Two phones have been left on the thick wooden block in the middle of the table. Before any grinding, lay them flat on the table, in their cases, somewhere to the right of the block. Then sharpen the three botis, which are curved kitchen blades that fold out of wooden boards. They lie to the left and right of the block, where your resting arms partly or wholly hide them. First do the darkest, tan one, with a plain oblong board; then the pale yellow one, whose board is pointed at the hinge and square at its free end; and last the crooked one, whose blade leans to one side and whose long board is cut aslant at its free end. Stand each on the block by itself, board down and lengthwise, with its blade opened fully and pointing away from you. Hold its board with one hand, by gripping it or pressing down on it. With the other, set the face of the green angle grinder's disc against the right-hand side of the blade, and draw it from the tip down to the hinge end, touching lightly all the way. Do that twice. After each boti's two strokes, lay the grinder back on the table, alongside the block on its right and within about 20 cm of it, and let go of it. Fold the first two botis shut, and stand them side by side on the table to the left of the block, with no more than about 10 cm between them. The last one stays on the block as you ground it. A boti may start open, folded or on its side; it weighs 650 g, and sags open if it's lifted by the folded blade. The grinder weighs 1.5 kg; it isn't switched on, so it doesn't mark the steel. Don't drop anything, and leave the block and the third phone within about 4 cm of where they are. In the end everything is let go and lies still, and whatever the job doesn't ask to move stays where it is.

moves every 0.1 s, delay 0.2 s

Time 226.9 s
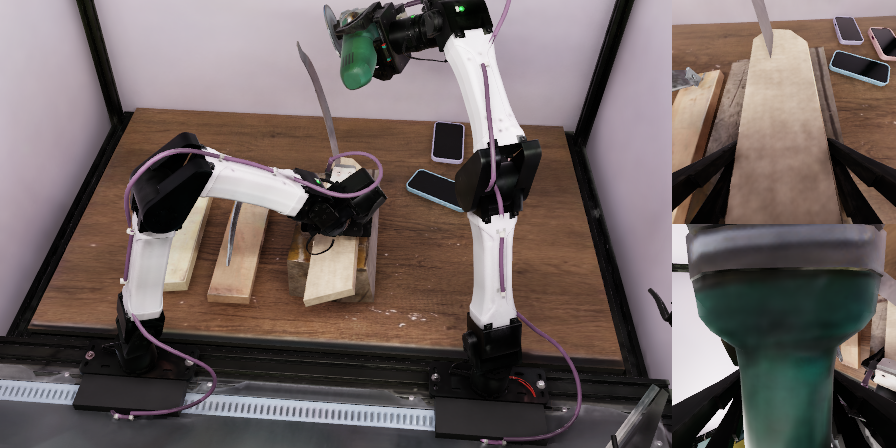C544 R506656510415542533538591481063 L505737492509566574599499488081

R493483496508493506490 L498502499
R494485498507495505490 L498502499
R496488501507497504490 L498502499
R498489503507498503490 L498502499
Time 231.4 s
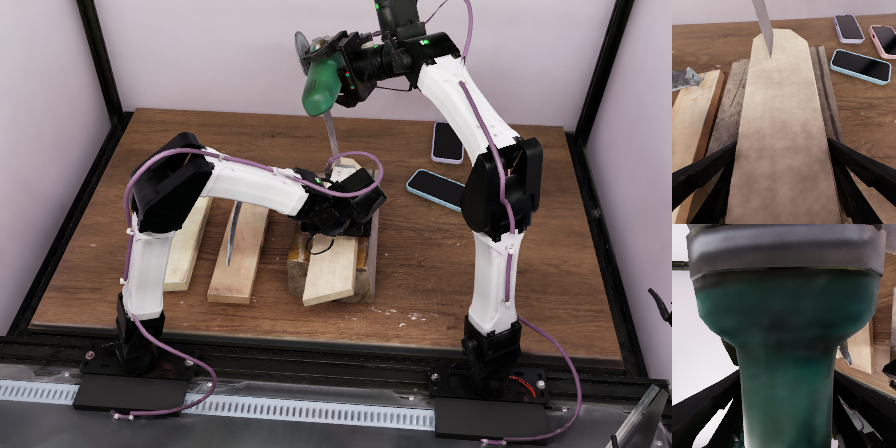C544 R491666507416542536536591478063 L505737492509567574599500488081

R491454514521510509490
R488455512521508509490
R490458512520507509490
R491463511519506509490
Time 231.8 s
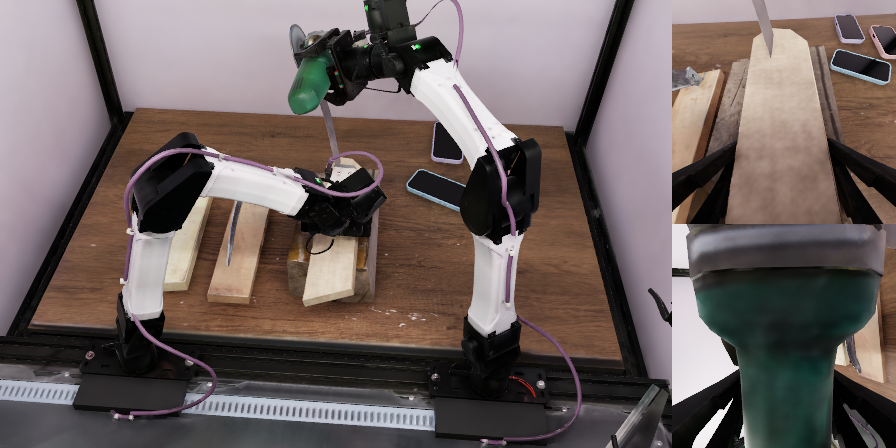C544 R488665508418539542533592479063 L505737492509567574599500488081

R495468512518505509490
R498474512517505509490
R502480510514504509490
R506487510512504509490
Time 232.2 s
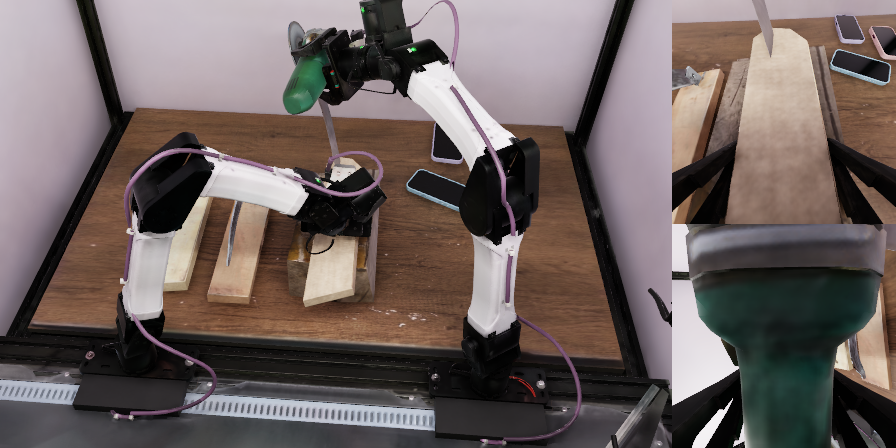C544 R487665509419538545532593480063 L505737492509567574599499489081

R507493510510503508490
R510498510508503508490
R510495510507503508490
R509488509508502509490
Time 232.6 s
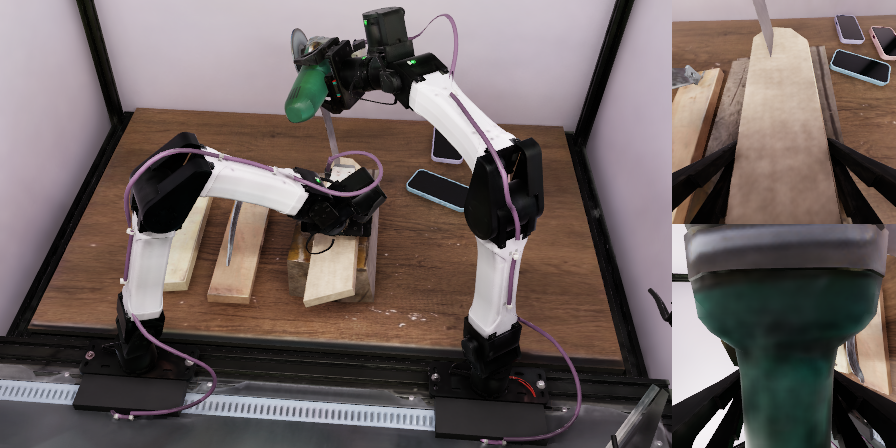C544 R488672510419537545530593479063 L505737492509567574599499489081

R507481507509501510490
R505475507510501511490
R504474508510501511490
R503476508509502511490
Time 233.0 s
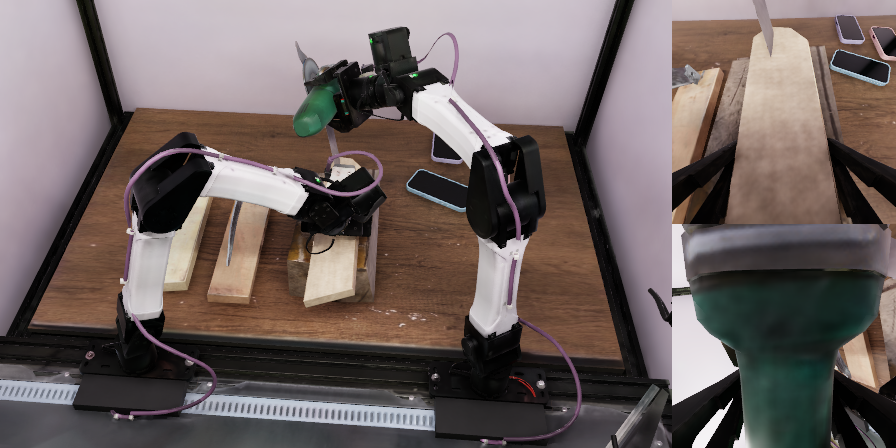C544 R492684512420542542530590467063 L505737492509567573599499489081

R503479506506503510490
R503482506505503510490
R503485504503503509490
R502486504503503509490
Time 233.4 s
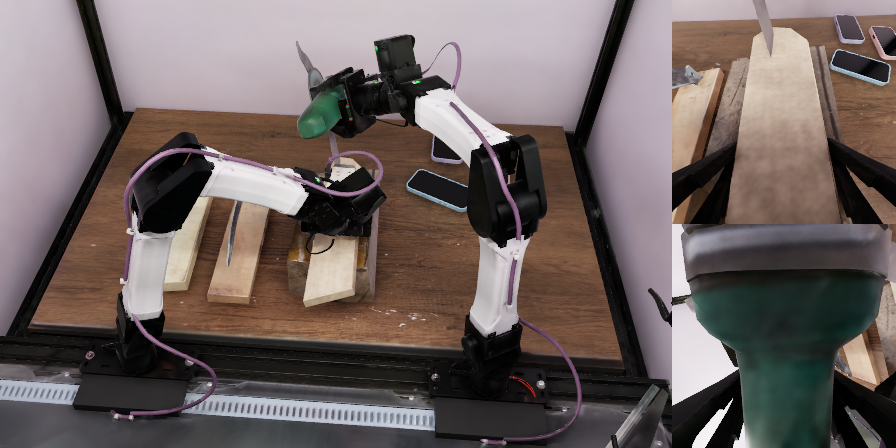C544 R494688513419542541526588461063 L505737492509567573599499489081

R502487504502503508490
R502489503502503508490
R502491502502503508490
R502494502502502507490
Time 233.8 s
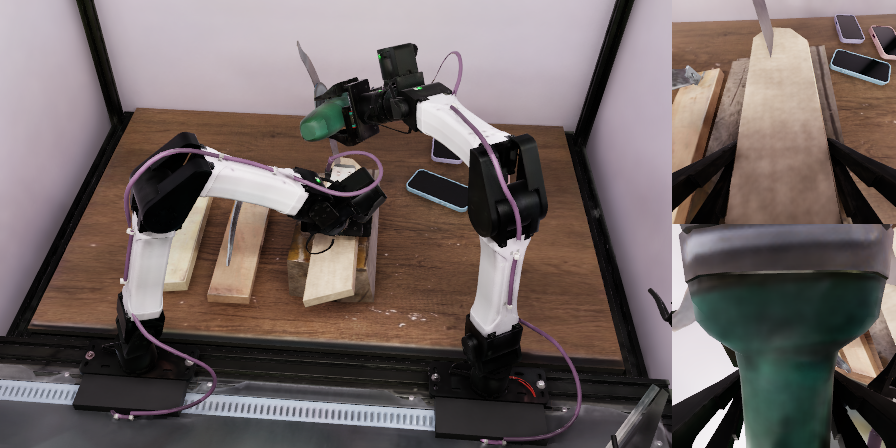C544 R496693513420545539523584451063 L505737492509567574599499489081

R501493502502502507490
R500491501503501507490
R499486502505501506490
R499482502506500506490
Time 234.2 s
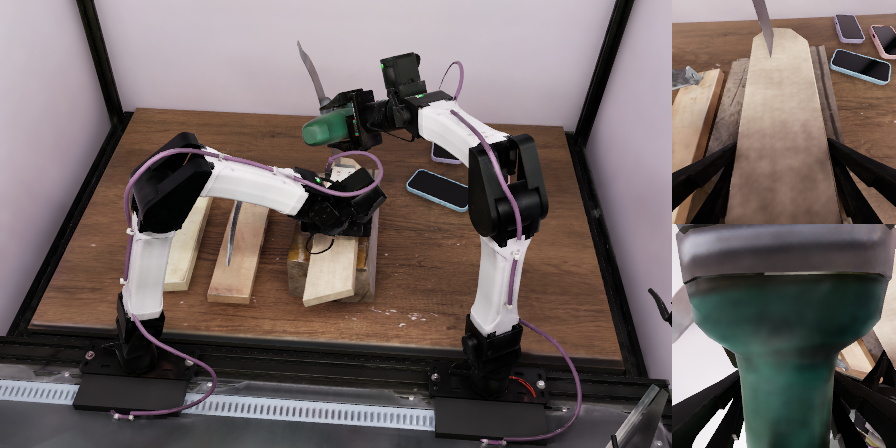C544 R498699513420547538520580443063 L505737492509567574599500488081

R506478501507499506490
R514475500507499505490
R518468498510498504490
R520461497513498502490
